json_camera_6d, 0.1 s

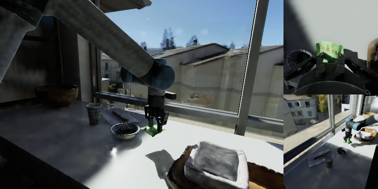R 61 147 700, -2 98 22, 61 19 -77, 46. Camera 380, 2 -97 -22
{"arm": {"position": [0.061, 0.147, 0.700], "rotation": [0.791, -0.116, 0.601, 0.612, 0.185, -0.769], "gripper": 0.046}}

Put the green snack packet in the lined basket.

{"arm": {"position": [0.063, 0.146, 0.699], "rotation": [0.791, -0.118, 0.601, 0.612, 0.185, -0.769], "gripper": 0.006}}
